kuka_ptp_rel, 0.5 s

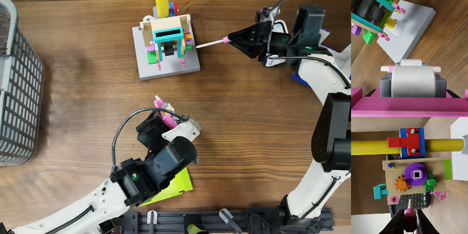R joints -4 117 78 2 -78 54, 469 -119 206, 25 96 -13, -3 -12 -99, 13. L joints -57 65 37 -18 -41 14, 256 69 175, 84 -8 -54, -47 -60 -64, 61. Camera 44 41 903, 29 0 -96, -2 -100 0

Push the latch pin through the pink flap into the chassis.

R: PTP_REL {A1 -0.01, A2 0.00, A3 -1.14, A4 3.67, A5 -0.17, A6 2.43}
R: GRIP(0.0)
L: PTP_REL {A1 1.11, A2 7.46, A3 7.83, A4 -1.26, A5 -2.92, A6 -18.81}
L: GRIP(51.0)
